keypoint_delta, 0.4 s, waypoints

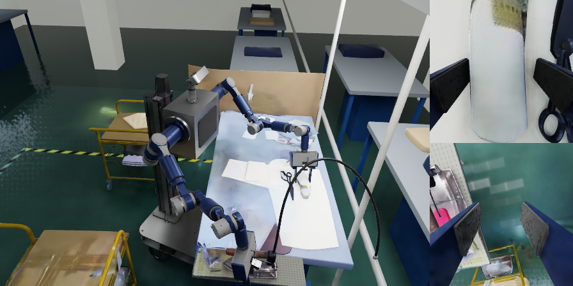R 127 1107 719, 17 98 -5, -32 0 -95, 47. L 518 1261 1454, 0 93 -37, -100 -1 -3, 76. Base. Head 6 52. Camera 1284, 0 56 83, 100 0 0

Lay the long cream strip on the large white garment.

R500500500498500496501500504 L501487500497501500506500500 B500500500 E499500
